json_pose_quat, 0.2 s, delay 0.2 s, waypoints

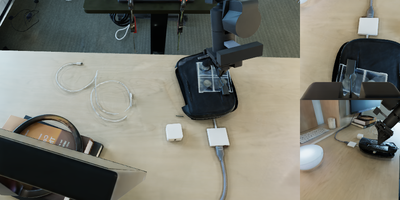R 517 170 78, 48 24 -85, 18 -97 -17, 3. Camera 862 -41 565, -46 0 -89, -1 100 0
{"arm": {"position": [0.517, 0.170, 0.078], "rotation": [0.106, -0.959, -0.065, -0.255], "gripper": 0.003}}

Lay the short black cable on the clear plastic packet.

{"arm": {"position": [0.522, 0.158, 0.080], "rotation": [0.088, -0.958, -0.051, -0.268], "gripper": 0.001}}
